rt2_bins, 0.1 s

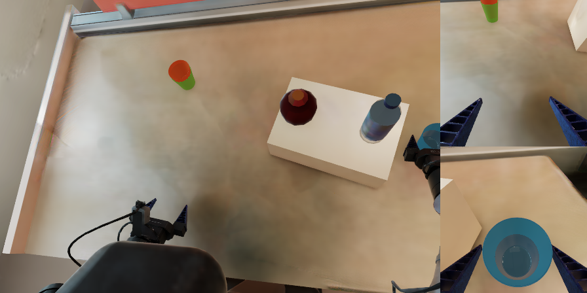R 475 -531 57, 86 -7 -50, -9 -100 0, 102. L 252 209 123, 82 -14 -55, -15 -99 3, 103. Camera 159 -167 993, 29 25 -92, 7 -97 -24

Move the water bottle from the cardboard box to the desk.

0 115 129 135 127 128 128 0 128 128 128 128 128 128 0
